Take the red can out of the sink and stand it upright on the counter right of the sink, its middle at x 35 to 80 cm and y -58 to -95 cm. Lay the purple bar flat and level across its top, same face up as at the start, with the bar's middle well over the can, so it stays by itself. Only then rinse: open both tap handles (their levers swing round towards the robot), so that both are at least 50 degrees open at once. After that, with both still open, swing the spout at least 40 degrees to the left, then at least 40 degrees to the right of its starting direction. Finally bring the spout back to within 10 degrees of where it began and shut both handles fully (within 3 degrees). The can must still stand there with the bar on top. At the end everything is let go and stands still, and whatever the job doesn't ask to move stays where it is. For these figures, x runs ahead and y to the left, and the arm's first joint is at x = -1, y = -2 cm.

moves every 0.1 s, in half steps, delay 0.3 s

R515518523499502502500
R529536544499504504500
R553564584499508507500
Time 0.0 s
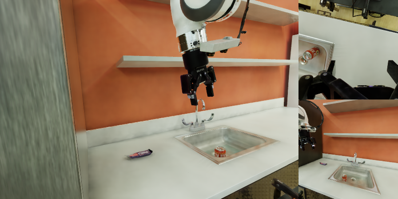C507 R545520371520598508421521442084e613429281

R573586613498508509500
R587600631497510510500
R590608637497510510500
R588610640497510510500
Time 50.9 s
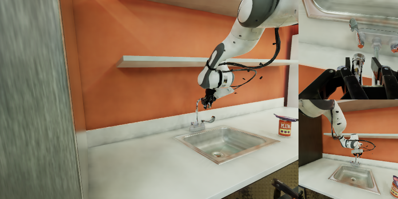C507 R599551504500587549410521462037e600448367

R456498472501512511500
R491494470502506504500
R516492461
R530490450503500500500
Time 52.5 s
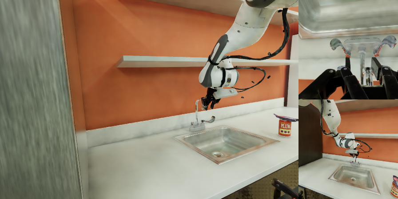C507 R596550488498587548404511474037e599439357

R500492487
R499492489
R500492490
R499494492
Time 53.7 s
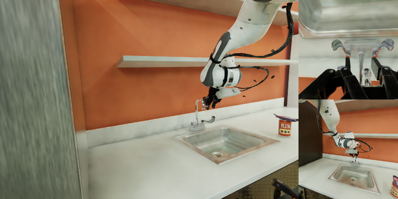C507 R597548485497587550405513472037e599437354

hold
hold
hold
hold
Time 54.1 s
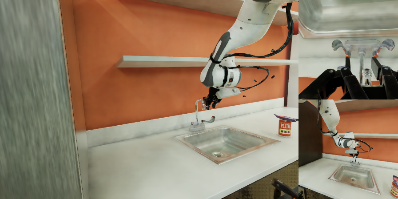C507 R597548485497587550405513472037e599437354

R515524507500496497463
R531548509501492493463
R547572515503490490467
R556588519503488487477
R555594521503488487486
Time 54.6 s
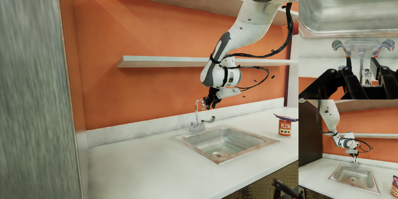C507 R598549485498587550405514471029e599438355

R546594532506486487500
R538590546506484487500
R525570548506486489500
R504554565504490495500
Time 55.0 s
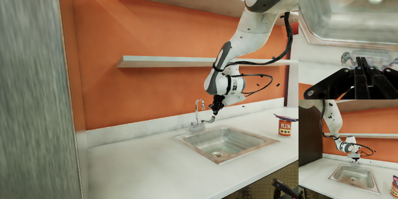C507 R606560485501586551408521467000e601442360

R486542578502494501500
R490526589
R500522592
R524518588500498500500
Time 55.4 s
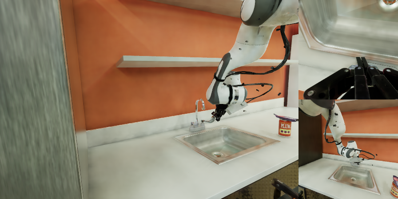C507 R610570488503585552411526462000e603449368

R540516584
R546516583497500497500
R546514583
R538514590
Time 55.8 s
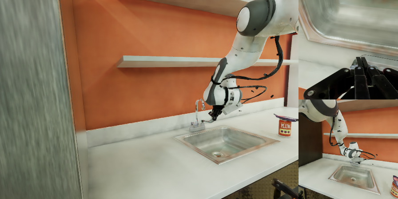C507 R610571499503584554411527462000e603455373

R532514595
R522514584
R517514575
R512516561
